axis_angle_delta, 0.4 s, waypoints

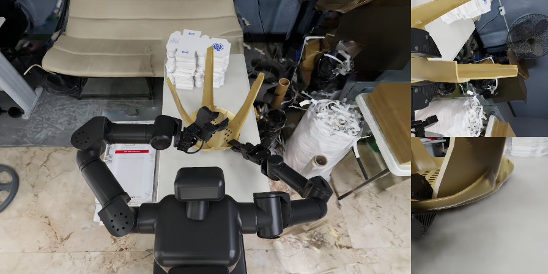R 527 -191 12, 63 57 -52, -43 -30 -85, 16. L 447 -110 385, 70 -57 -43, -67 -74 -12, 36. Camera -190 -10 1261, 52 -2 -85, -2 -100 1

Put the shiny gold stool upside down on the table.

right position: 0.0 0.0 -0.4; rotation: -0.73 0.56 0.39 0.4; gripper: 0.0
left position: 0.2 0.2 -0.4; rotation: 0.61 0.78 0.12 0.6; gripper: 0.0
